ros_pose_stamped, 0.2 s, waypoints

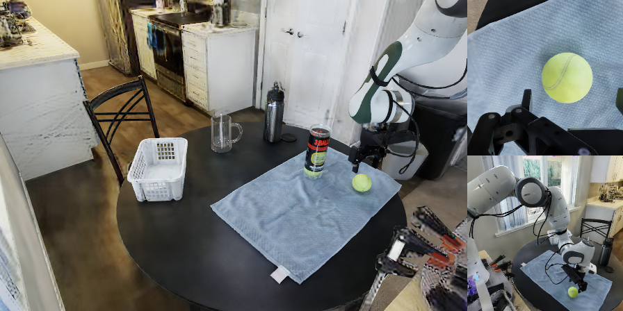R 488 -297 92, -10 6 -99, 28 96 3, 88. Camera 63 635 744, 67 -51 -55, -60 -80 1
pose: {position: {x: 0.4880, y: -0.2968, z: 0.0918}, orientation: {x: -0.138, y: -0.989, z: -0.024, w: 0.055}}
gripper: {position: 0.0880}

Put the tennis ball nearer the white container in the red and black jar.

pose: {position: {x: 0.4863, y: -0.2965, z: 0.0788}, orientation: {x: -0.137, y: -0.989, z: -0.023, w: 0.056}}
gripper: {position: 0.0878}
